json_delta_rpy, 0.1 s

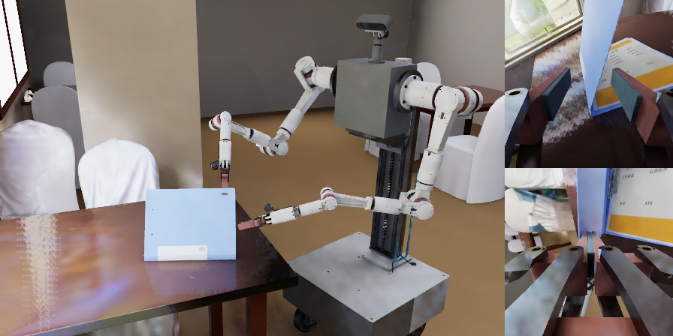R 733 -92 209, 41 57 -71, -39 -60 -70, 0. L 732 19 116, 75 -59 -29, -66 -66 -36, 48. Base. Camera 1575 1204 864, -56 -75 -34, -80 60 0

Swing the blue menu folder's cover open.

{"left": {"position": {"x": 4.2, "y": -6.9, "z": 4.2}, "rotation": {"roll": 0.6, "pitch": -1.9, "yaw": 0.2}, "grip": 0.63}}
